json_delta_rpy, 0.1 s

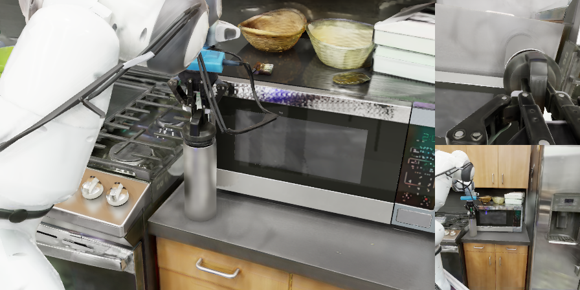R 554 372 255, 0 -1 -100, -59 81 -1, 19. Camera -93 -521 780, 54 69 -47, 79 -62 0

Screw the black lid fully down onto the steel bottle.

{"arm": {"position": {"x": 0.0, "y": 0.0, "z": -0.5}, "grip": 0.00}}
